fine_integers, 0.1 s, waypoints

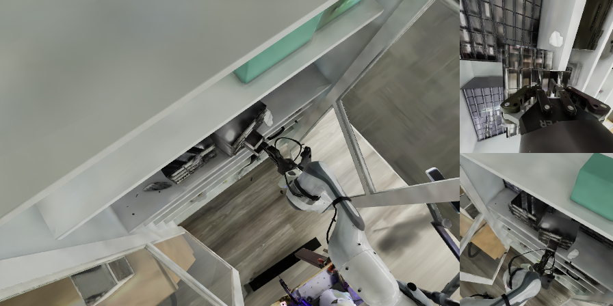R 768 -89 89, 93 8 -35, -34 -11 -93, 30. Camera 608 194 1124, 21 -13 -97, -54 -84 0
76801,-8944,8869,-15863,13357,-10179,2974

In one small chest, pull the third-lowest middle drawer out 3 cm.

76670,-8387,13875,-15677,13245,-10176,2027
